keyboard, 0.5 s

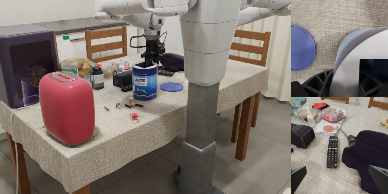R 282 369 1697, -75 58 32, 40 1 92, 89. L 35 446 1424, 1 100 2, -73 2 -68, 26. Camera 577, 0 39 92, 100 0 0

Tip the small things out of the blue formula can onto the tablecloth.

R> x1 L> x26
